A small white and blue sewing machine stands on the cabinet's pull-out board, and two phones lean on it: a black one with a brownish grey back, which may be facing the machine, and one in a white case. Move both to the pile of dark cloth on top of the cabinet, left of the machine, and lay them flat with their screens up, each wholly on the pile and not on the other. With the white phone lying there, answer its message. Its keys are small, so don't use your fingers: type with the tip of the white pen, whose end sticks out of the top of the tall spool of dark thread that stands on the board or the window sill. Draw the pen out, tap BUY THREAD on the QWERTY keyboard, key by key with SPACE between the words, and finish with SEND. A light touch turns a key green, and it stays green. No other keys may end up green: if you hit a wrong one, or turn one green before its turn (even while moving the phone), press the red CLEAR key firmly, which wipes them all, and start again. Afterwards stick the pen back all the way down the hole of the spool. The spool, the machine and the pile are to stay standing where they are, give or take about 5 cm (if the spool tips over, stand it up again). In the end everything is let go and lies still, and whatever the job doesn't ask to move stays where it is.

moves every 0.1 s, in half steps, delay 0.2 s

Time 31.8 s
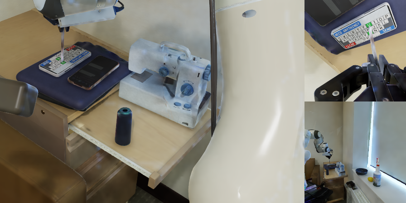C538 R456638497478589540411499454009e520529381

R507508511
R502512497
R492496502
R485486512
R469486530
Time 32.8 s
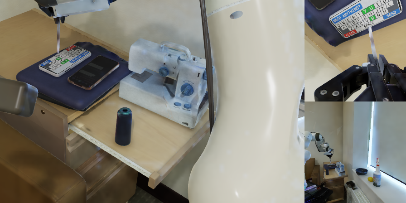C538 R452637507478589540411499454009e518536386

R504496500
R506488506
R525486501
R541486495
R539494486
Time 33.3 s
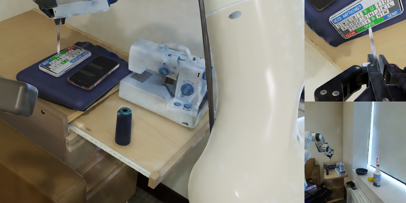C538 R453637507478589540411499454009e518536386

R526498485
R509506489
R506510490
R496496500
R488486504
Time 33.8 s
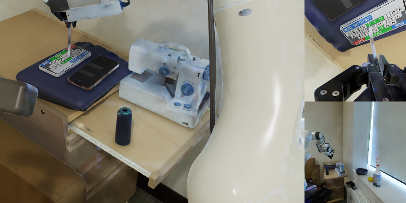C538 R460638504478589540411499454009e521532385

R475484499
R466486493
R474498489
R486500492
R501506494
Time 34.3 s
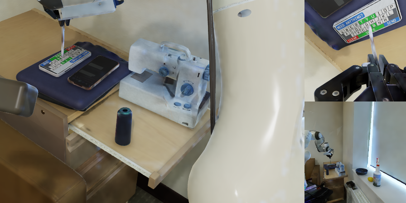C538 R455636502478589539412498453009e520531384

R504510493
R504496505
R505486515
R519486530
R526488537
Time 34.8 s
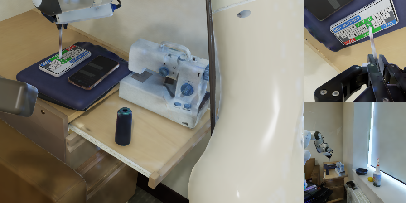C538 R455637501478589540411499454009e519531383

R523496531
R515500521
R512500515
R508498510
R503502502
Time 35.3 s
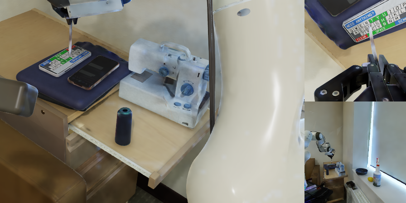C538 R461637507478589540411499454009e521533386

R496506495
R500506496
R498496503
R496488510
R496488510
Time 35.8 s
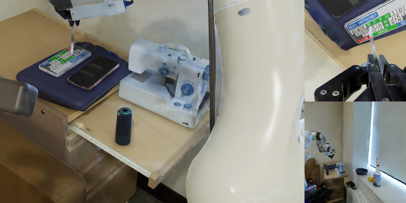C538 R462638507478589540411499454008e522533386

R497490508
R498496503
R498496503
R498496503
hold
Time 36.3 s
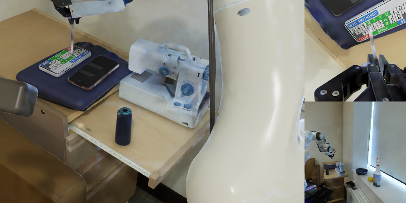C538 R462637508478589540411499454008e522533386

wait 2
R504498512
R511496521
R513500517
R507506507
R501512494
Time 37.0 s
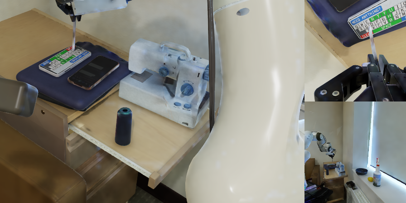C538 R463636511478589540411499454008e522534387

R504516490
R502502501
R498488515
R498488529
R500492538
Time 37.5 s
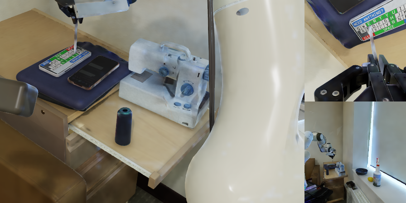C538 R464637511478589540411499454008e523535388

R501504529
R501508517
R501512498
R504514490
R498500492
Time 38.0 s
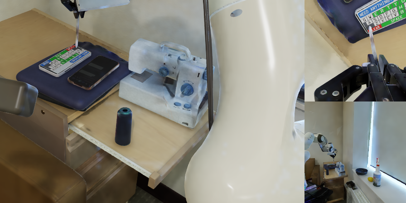C538 R464637517478589540411499454008e523540391

R493488496
R483488485
R477490472
R485500467
R494504475
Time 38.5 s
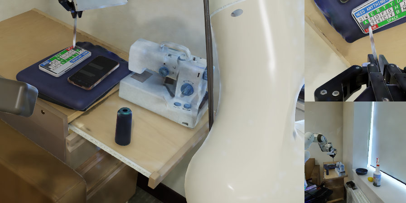C538 R462636515477589540412498453008e522539390

R507510485
R507514485
R498500492
R492488497
R475486487
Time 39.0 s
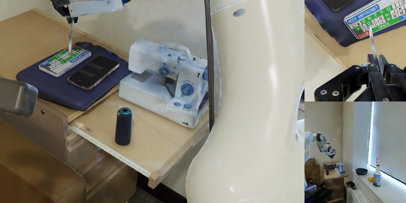C538 R460638511477589540412498453008e521536388

R463488472
R457496459
R461498460
R469498462
R467498463
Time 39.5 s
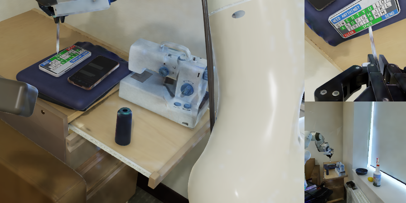C538 R451636504477589539412498453008e518534385

R473500467
R485504474
R502510485
R510514487
R504496498
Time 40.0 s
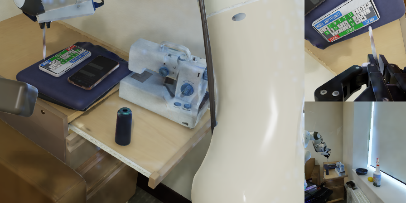C538 R444637496477589540412498453008e514532381

R499480506
R492452516491502492492
R492432521481502488492
R488420523477500488492
R487430525479500489492
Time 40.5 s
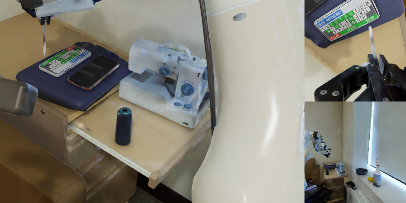C538 R444631498480591536411499454008e514532381

R494470517490500494492
R496494507
R501508498
hold
R501494498
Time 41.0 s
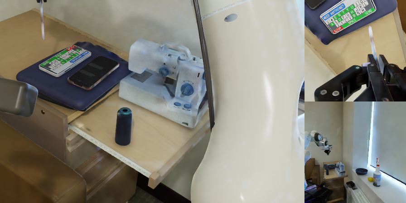C538 R442620501485595526411499454008e513537384

hold
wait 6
R503500499e502500501
R513498498e505492496
R526498492500502500492e511480490
R541496487501504498492e518466483
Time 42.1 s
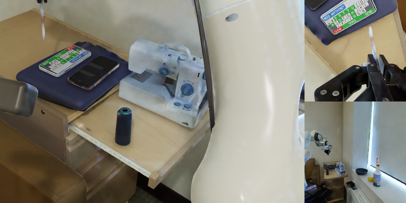C538 R442620501486595526411499454008e514535383

R550496479501504498492e524456477
R561498474503504499492e530450471
R570500466503506499492e535444463
R578502457504506498492e538442458
R581502449504506498492e539442451
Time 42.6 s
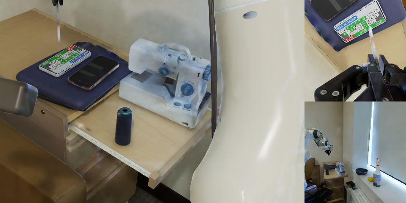C538 R455619497488595528409501458008e519526378

R584504439503506499492e543444446
R587508431502506501492e546446441
R587510424503506502492e546450437
R583514419503504502492e544456436
R577516414502504501492e544462436
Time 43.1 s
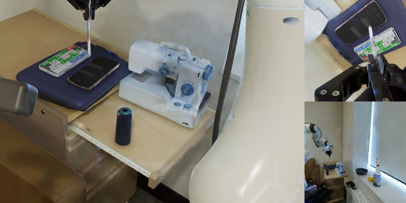C538 R477620482491595531407503463008e530512365

R569516415502504501492e541468438
R562516418501504503492e538474441
R553518422501504503492e534480446
R545516431501502503492e528484454
R532514444501502503492e521488462
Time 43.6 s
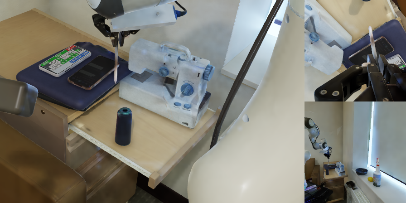C538 R496625460490594532405501468008e540503349

R522510460e517492473
R513506480e509496485
R503500492e503498495
hold
hold
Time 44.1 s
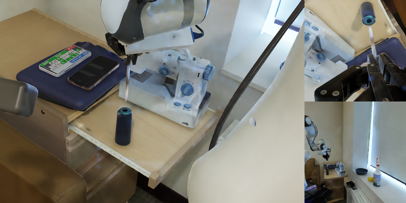C538 R503628448489594532405500469008e545501341

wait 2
R499522502
R499544502
R498552503
R498542503
R499546502
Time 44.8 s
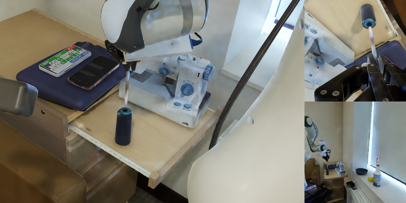C538 R503633448490594532405500469008e543502345

R499564502
R501572503
R501568506
R500564504
R498566503
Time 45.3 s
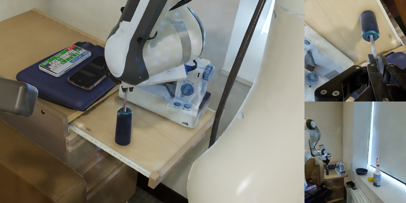C538 R503648448489594532405500469008e537507357

R498552503
R499534506
R500514504
R501504503
R501500503502500501521
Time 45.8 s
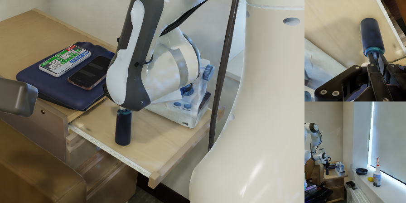C538 R503661448489594532405500469008e531513367

R502500501502500501521
R505474491500500500534
R508448484500500500525
R509414477500500500540
R510408473498500499534
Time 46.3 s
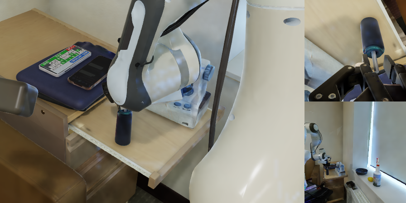C538 R503658448489594533405500469030e532512365

R508424479498500499540
R506440483500500500533
R504474490500500500525
R502494497500500500517
R499504502500500500508
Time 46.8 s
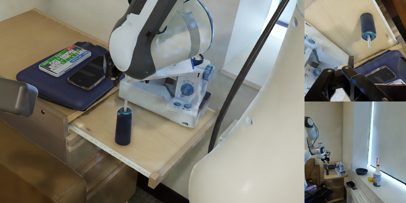C538 R504639443489594533405500469072e543502347

R498502503
hold
hold
hold
hold
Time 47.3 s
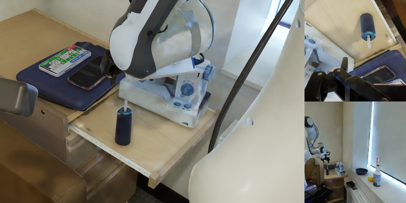C538 R504639443489594533405500469085e543502346

hold
hold
hold
hold
hold
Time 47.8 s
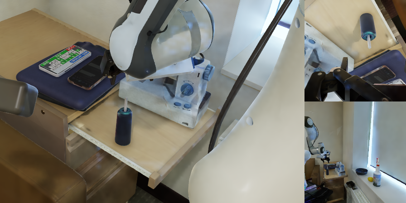C538 R504639443489594533405500469085e543502346

hold
hold
hold
hold
hold
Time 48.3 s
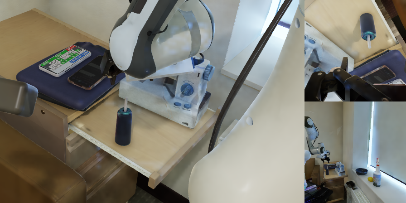C538 R504639443489594533405500469085e543502346

done
